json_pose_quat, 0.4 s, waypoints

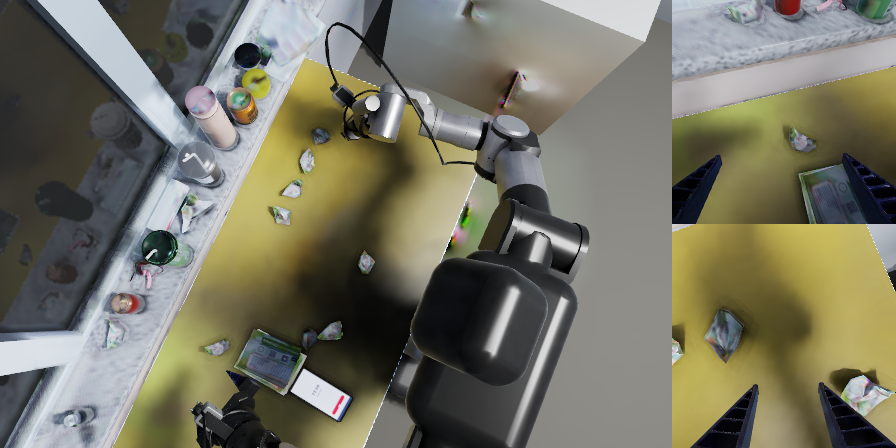R 430 -446 73, 41 -14 -90, -32 -95 0, 52. L 435 318 223, 77 -21 -61, -26 -97 1, 103. Camera 253 53 1429, 7 -16 -98, -91 -41 0
{"right": {"position": [0.430, -0.446, 0.073], "rotation": [0.037, 0.962, -0.156, 0.221], "gripper": 0.052}, "left": {"position": [0.435, 0.318, 0.223], "rotation": [0.062, 0.889, -0.114, 0.438], "gripper": 0.103}}

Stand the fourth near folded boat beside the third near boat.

{"right": {"position": [0.345, -0.531, 0.077], "rotation": [-0.011, 0.972, 0.057, 0.226], "gripper": 0.053}}
